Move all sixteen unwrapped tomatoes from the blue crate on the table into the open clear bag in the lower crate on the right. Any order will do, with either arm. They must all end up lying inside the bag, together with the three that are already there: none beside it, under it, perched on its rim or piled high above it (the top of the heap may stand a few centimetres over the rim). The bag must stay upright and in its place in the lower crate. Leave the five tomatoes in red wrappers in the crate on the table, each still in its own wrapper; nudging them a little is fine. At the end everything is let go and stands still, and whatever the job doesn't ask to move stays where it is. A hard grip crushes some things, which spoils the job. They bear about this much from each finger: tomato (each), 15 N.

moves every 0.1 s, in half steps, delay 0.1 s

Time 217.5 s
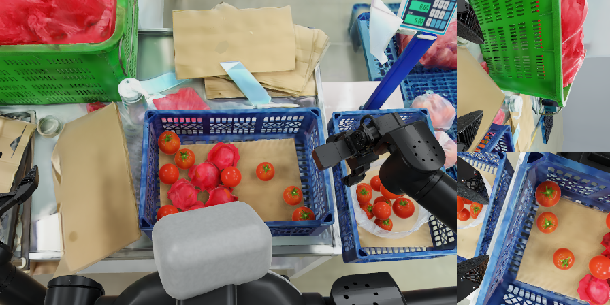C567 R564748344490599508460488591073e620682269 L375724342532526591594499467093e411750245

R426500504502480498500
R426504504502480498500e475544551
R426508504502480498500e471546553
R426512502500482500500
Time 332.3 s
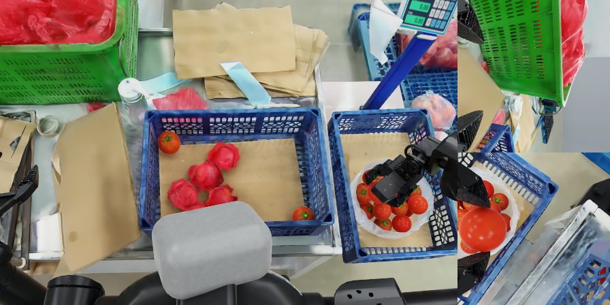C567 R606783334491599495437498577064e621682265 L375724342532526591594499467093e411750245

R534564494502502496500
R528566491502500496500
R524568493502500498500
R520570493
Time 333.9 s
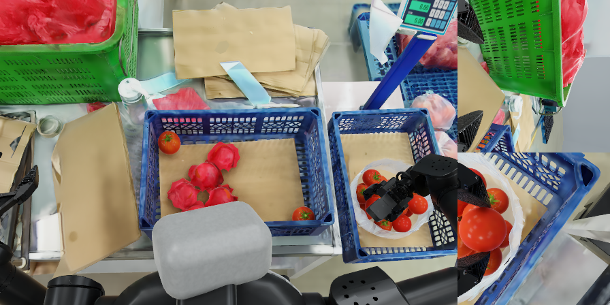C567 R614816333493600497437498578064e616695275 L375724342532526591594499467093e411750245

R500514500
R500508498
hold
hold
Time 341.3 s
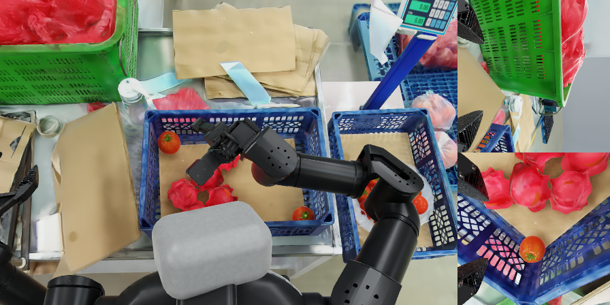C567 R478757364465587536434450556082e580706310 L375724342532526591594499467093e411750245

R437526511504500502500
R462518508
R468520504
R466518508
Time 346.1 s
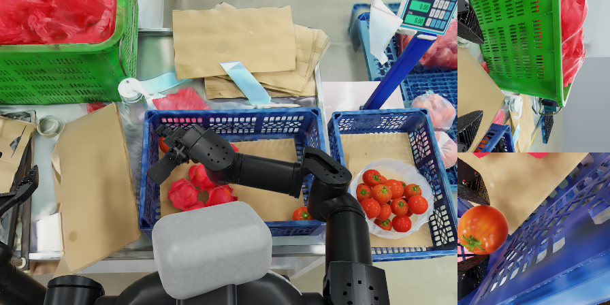C567 R453779374464585538434448554071e554714314 L375724342532526591594499467093e411750245

R532414492500498500500
R553406489498496498500
R571404489500496496500
R577406486500496496500
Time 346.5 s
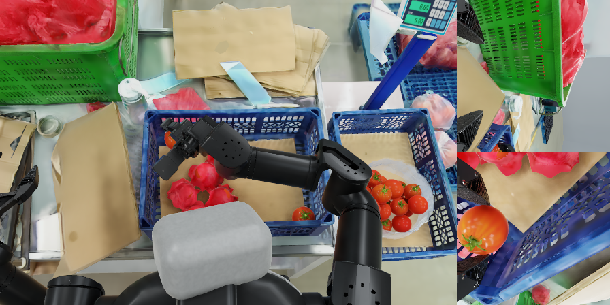C567 R463763371466587536432451554071e564709315 L375724342532526591594499467093e411750245

R577422484498494496500
R573432488498494496500
R569446487498496496500
R561452489500496496500
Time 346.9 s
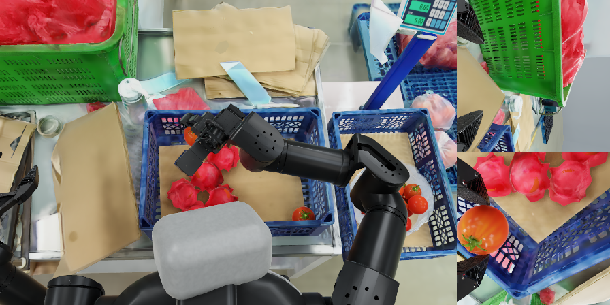C567 R478751367468589532428455553071e577702313 L375724342532526591594499467093e411750245

R561458487498494496500
R561460487498494496500
R565462491500496496500
R563466487498496496500
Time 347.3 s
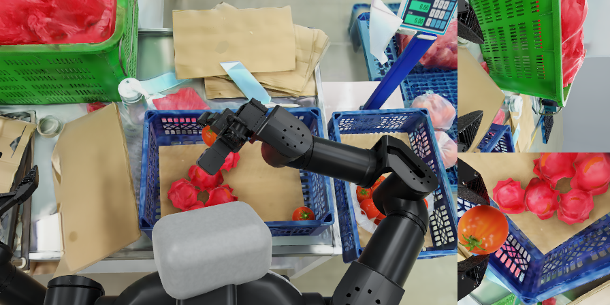C567 R490745364470591529424459550071e587698309 L375724342532526591594499467093e411750245

R565470487498496496500e543490472
R567472487498496496500e544490468
R567478485498496496500
R569478485498496494500
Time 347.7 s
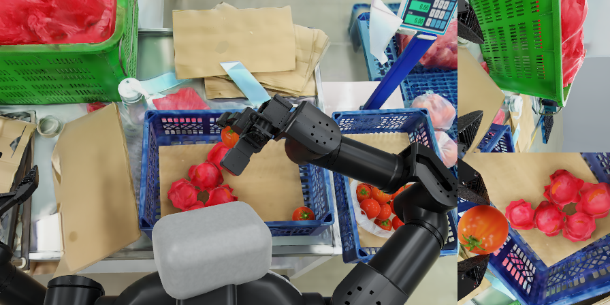C567 R504740361472592526421463548071e596694303 L375724342532526591594499467093e411750245

R569480485496494494500
R569482487498494496500
R571484489498496496500
R571488487496496494500
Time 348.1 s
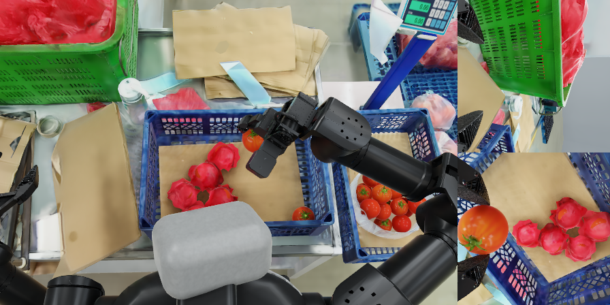C567 R517738357475594522417467546071e605690296 L375724342532526591594499467093e411750245

R571492485496496494500
R573492490498496496500
R573494488496496496500
R573498488496496494500
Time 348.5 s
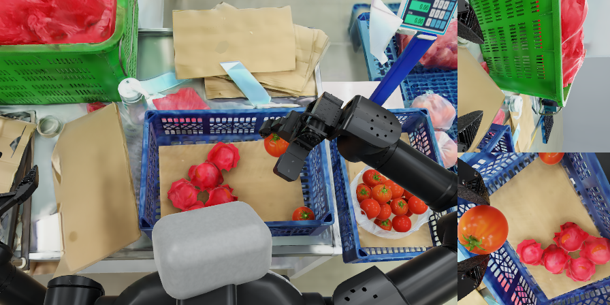C567 R531737353477596518414472543071e611687288 L375724342532526591594499467093e411750245

R571500485496496494500
R571502485496496496500
R573506486496496496500
R573508488496496494500
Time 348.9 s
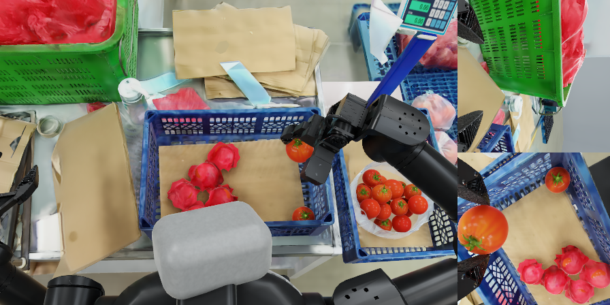C567 R545738350481597514411476539071e615684281 L375724342532526591594499467093e411750245

R571508485496496494500
R571510483494496496500
R571514483494496496500
R571516485494496496500
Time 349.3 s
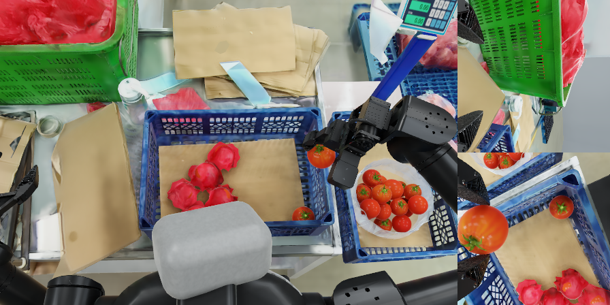C567 R559740346484598510409481536071e618682275 L375724342532526591594499467093e411750245

R569518485494496496500
R569520485494498496500
R569522483494496494500
R569522483496496494500
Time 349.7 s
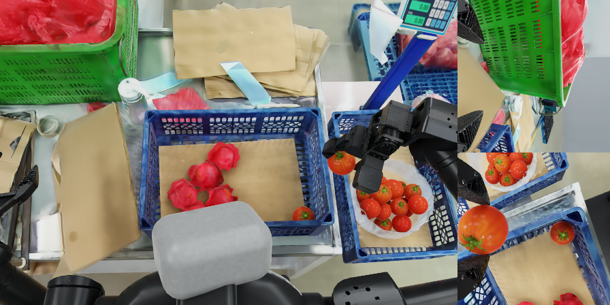C567 R573745343487599506407485532071e619681271 L375724342532526591594499467093e411750245

R569524483496496496500
R567526483494496496500
R567528485494496496500
R565530485494496496500
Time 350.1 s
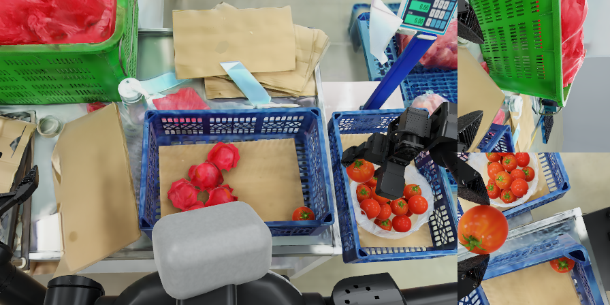C567 R586750339490599502405489528071e620681269 L375724342532526591594499467093e411750245

R565532485494496496500
R563534485496496496500
R561536485496496496500
R561536485494496496500
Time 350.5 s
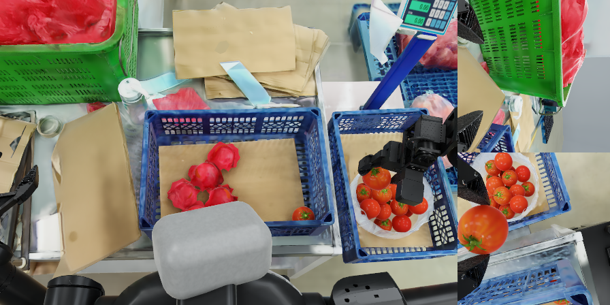C567 R598757336493600499403493525071e620682269 L375724342532526591594499467093e411750245

R557538485494496496500
R555540487494496496500
R555542487496496498500
R553542489496496498500
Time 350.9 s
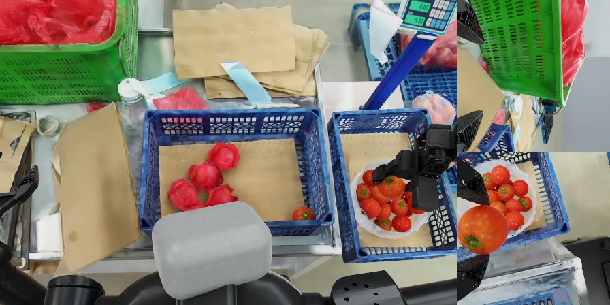C567 R610766333495600494402497521071e619684271 L375724342532526591594499467093e411750245

R551544486496496496500
R545546488496496498500
R545548488496496498500e491518516
R543550490496498498500
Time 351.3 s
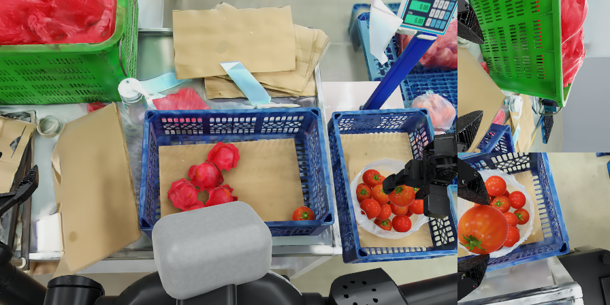C567 R620776330498600491402500518071e618687274 L375724342532526591594499467093e411750245

R537554490496496498500
R535554490496496498500
R531558489496496498500
R528560491496496498500
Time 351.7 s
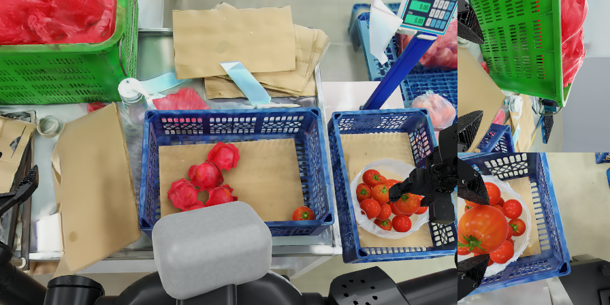C567 R628787327500599488401502515071e616690277 L375724342532526591594499467093e411750245

R523564489496496498500
R519566487496496498500
R515568487
R511566489e489514517
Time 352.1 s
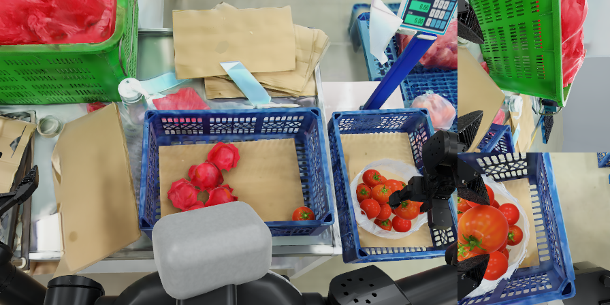C567 R632800326502599487401503512071e614694279 L375724342532526591594499467093e411750245

R506542490e493504512
R506532490
R502534498
R500538494
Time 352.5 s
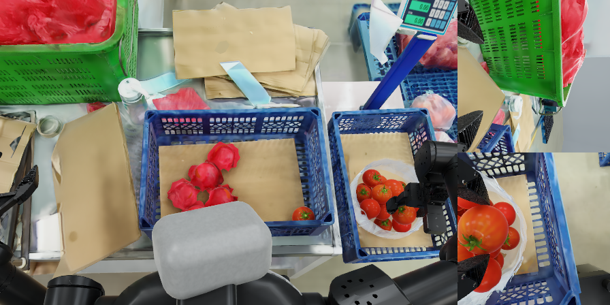C567 R632809325501599487401503512071e612697281 L375724342532526591594499467093e411750245

R502530494
R502524496
R502520498
R502516496
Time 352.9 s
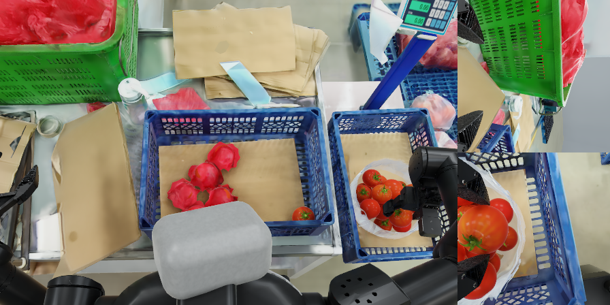C567 R633815324502599486401503512071e611699283 L375724342532526591594499467093e411750245

R502514498
R502514498
R502514498
R500514498
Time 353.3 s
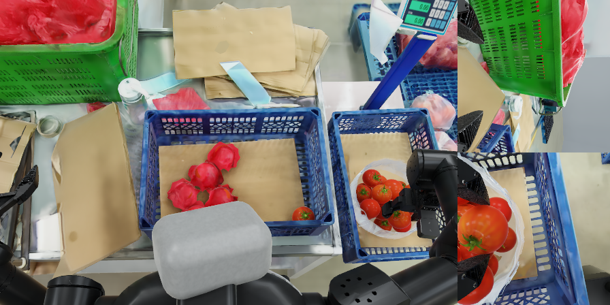C567 R633817324502599486401503512071e610701283 L375724342532526591594499467093e411750245

R500508498
hold
hold
hold
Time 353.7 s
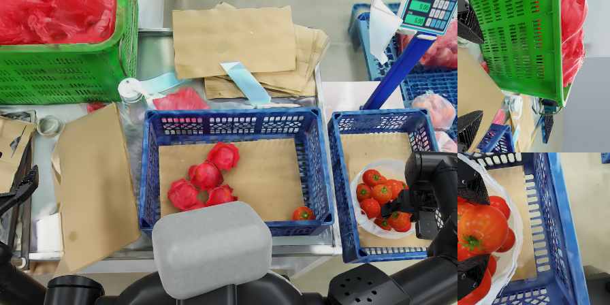C567 R633818324502599486401503512071e609702284 L375724342532526591594499467093e411750245

R502498500500500500514
R502498500500500500510
R502496502500500500507
R502494502
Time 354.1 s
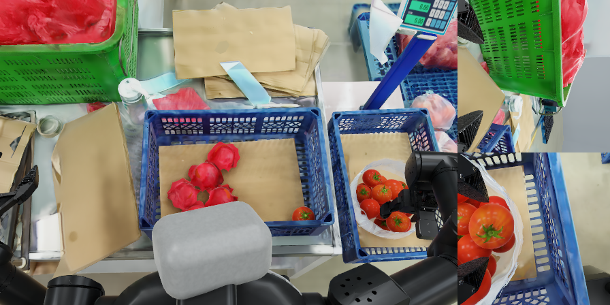C567 R633818324501599486401503512080e610701284 L375724342532526591594499467093e411750245

R502486502
R500478502
R498458508
R496444510
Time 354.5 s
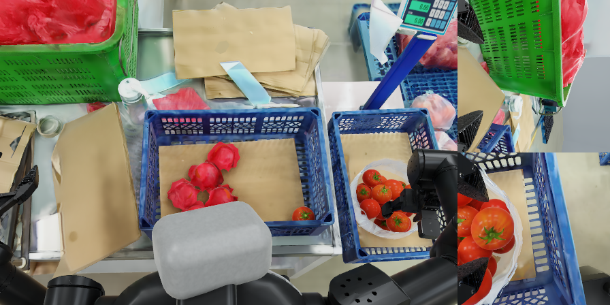C567 R633814323502599485401504512080e611699283 L375724342532526591594499467093e411750245

R493430526
R486426535
R477422553
R475422557
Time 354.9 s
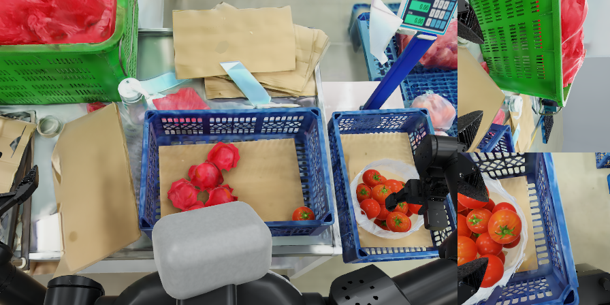C567 R631800327502599484401504512080e612694284 L375724342532526591594499467093e411750245

R471432555
R474440545e491468528
R481454529e495468520
R491462518
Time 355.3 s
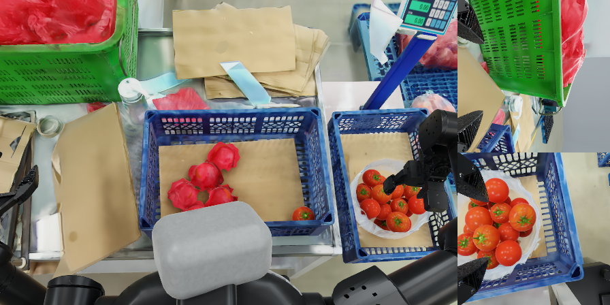C567 R626788336501599486401503512080e611690288 L375724342532526591594499467093e411750245

R496480506
R496494504
R498498502
hold
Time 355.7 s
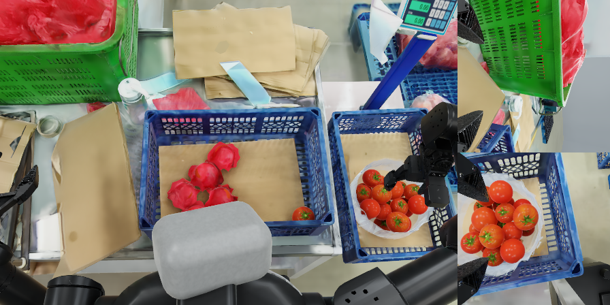C567 R626785336502599486401504512080e611687289 L375724342532526591594499467093e411750245

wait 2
R492488502500500500495
R486476501500500500495
R478458499500498496495
R470446495498494494500
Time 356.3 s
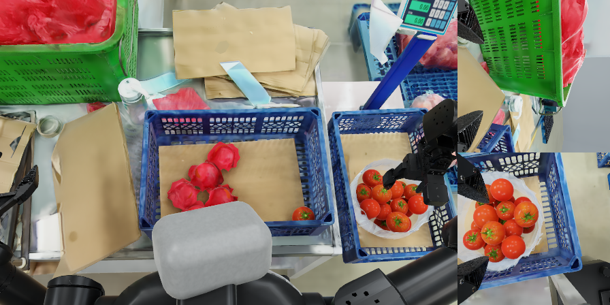C567 R623781337503599486401505512076e611685288 L375724342532526591594499467093e411750245

R452432494498492492500
R444422493497490488500
R430416489495488486500
R423416486495484484500
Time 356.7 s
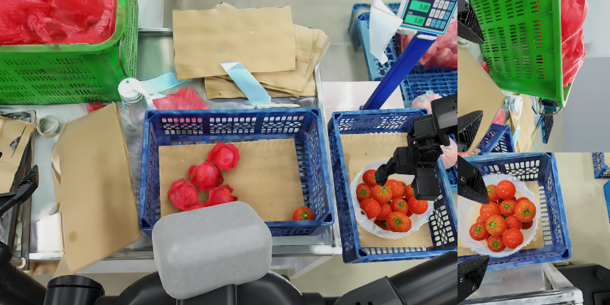C567 R612766336512598484401513506075e614679285 L375724342532526591594499467093e411750245

R421428482495484484500
R421434484495484484500
R427448484495484488500
R432460489494486490500
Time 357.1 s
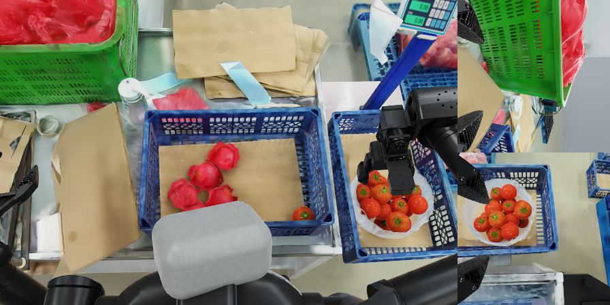C567 R596752333524595483403524495075e614672285 L375724342532526591594499467093e411750245

R438470489494490490500e481462527
R436472489494490490500e476456531
R438476489495488488500
R437482487495488488500
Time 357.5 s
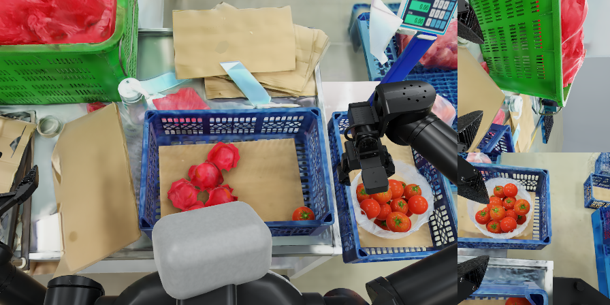C567 R583746331533593481406531488075e609666290 L375724342532526591594499467093e411750245

R435490485495490488500
R435496485494490490500e456458544
R435504483493490490500e446456549
R439506485495490488500
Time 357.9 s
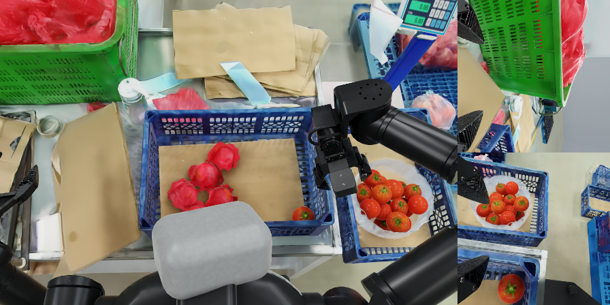C567 R570745329541589480409537481075e601661299 L375724342532526591594499467093e411750245

R439516483494490490500
R439524481493490490500
R439532481492492492500e423478552
R441536483492492492500e415476550
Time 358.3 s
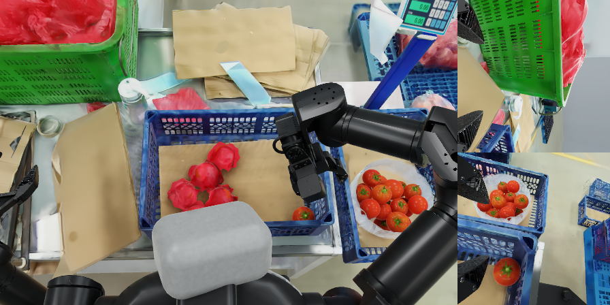C567 R557750325547586479413542474075e589657308 L375724342532526591594499467093e411750245

R455536488495492488500
R455540486494494492500
R471528487496496496500
R476524491498498498500e447488517
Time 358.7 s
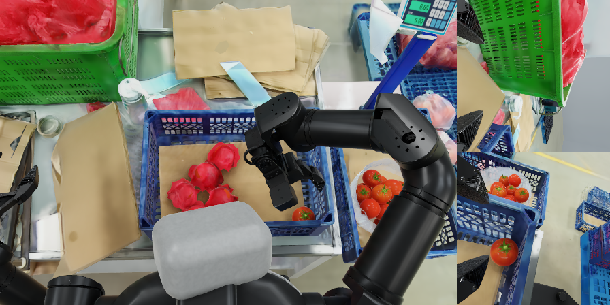C567 R548756323553582479417546469075e576656316 L375724342532526591594499467093e411750245

R474528493498498496500e441488519
R482524497498498494500
R484520495
R488518493
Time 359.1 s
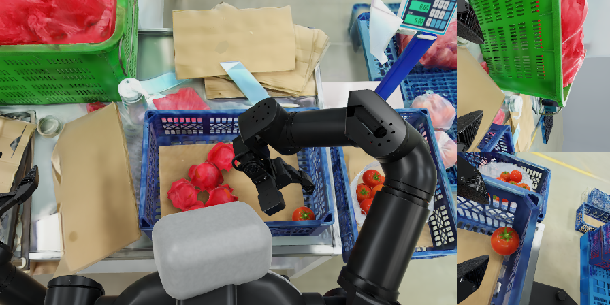C567 R544761322555581479418547468075e568656319 L375724342532526591594499467093e411750245

R488516493e476502507
R490514496e476502507
R494512500
R492512498
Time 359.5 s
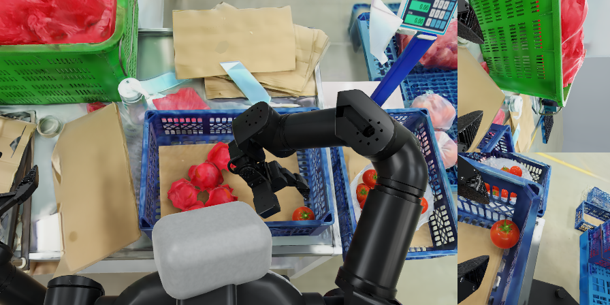C567 R542764322555581479418547468075e565657320 L375724342532526591594499467093e411750245

R492514496
R494512498
R496506500
hold
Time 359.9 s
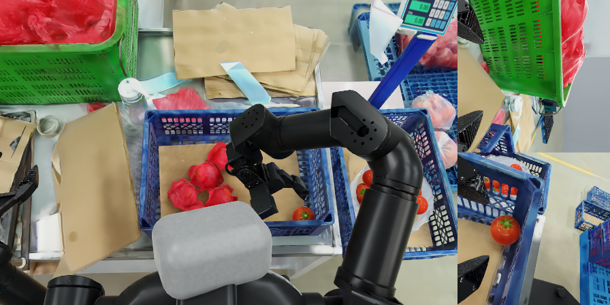C567 R541766321555581478418547468075e564658320 L375724342532526591594499467093e411750245

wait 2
R510520494
R525538489
R533544484498500498500
R531542482
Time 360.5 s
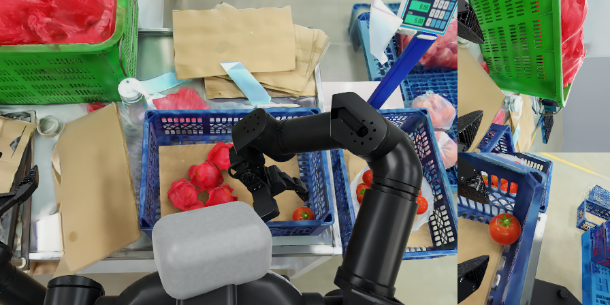C567 R544771320555581479418547468075e565661321 L375724342532526591594499467093e411750245

R527536485e522532501
R527532485e524532499
R519530487
R515526489
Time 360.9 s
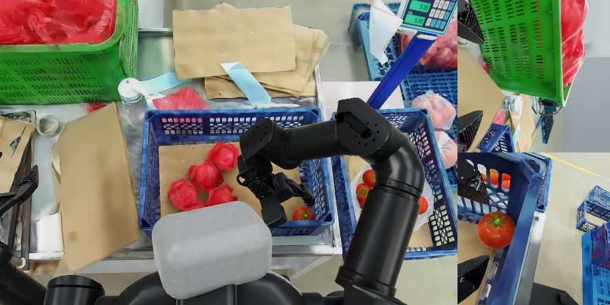C567 R548778318555581479418547468075e568666321 L375724342532526591594499467093e411750245

R512514493
R512512493
R510514494
R510512493
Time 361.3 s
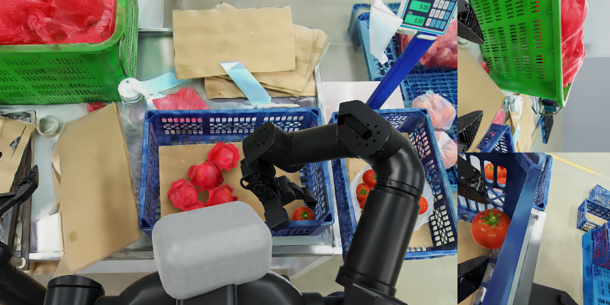C567 R550781317555581479418547468075e569668321 L375724342532526591594499467093e411750245

R510510494498500500495
R510512494498500500495
R510510494500500498494
R508508496500500498494
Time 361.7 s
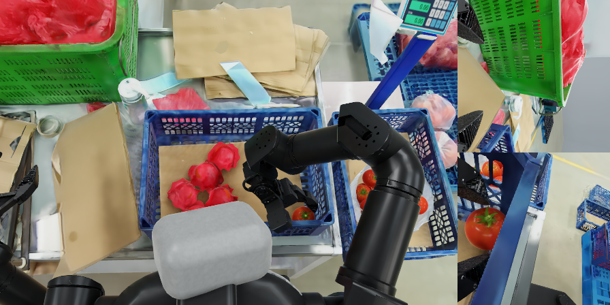C567 R552783317555581479418548468071e570669321 L375724342532526591594499467093e411750245

R508508494500500500494
R506506496498500500494
R504502496498500500494
R502502498500500500495
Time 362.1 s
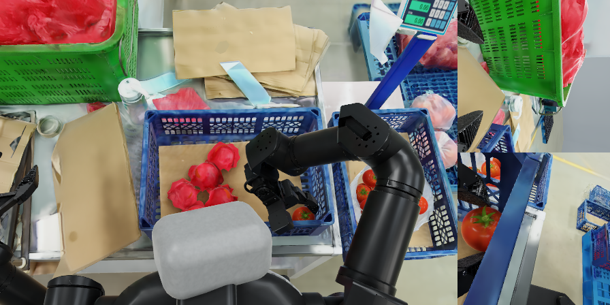C567 R553784317555580478418548467064e570670321 L375724342532526591594499467093e411750245

hold
hold
hold
R500500496500500500507
hold
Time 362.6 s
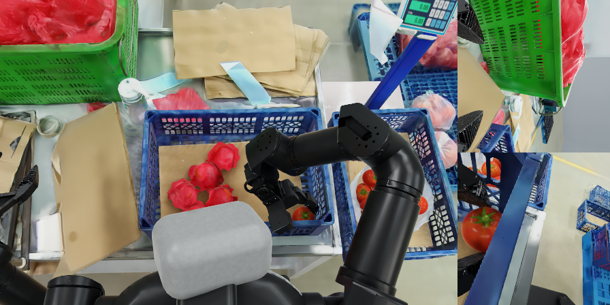C567 R553784317555580479418548468064e570670321 L375724342532526591594499467093e411750245

hold
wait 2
R500486502
R498470508
R493446520
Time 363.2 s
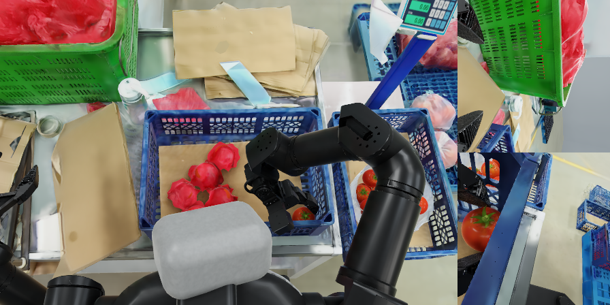C567 R553781316555580478418547467064e571667320 L375724342532526591594499467093e411750245

R489432527
R486414535504500502500
R488400539506502504500
R492392544510502508500
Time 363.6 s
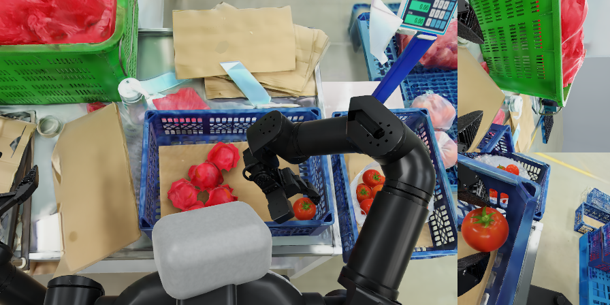C567 R551765321554581478418547468064e573658317 L375724342532526591594499467093e411750245

R498390544511502511500
R514398545511502511500
R528408545511502511500
R542434542512504509500
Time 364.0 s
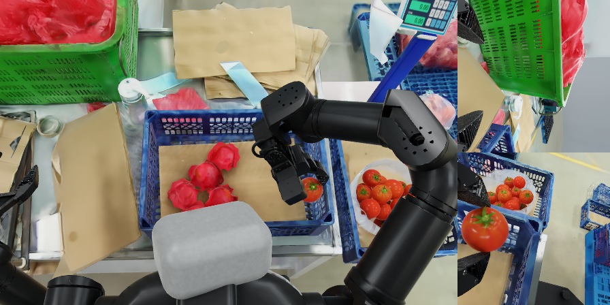C567 R553746329548586483414542471064e581648310 L375724342532526591594499467093e411750245

R550456539512504509500
R560482535510502508500e538488468
R564496533508502506500e535496472
R567506531508504506500
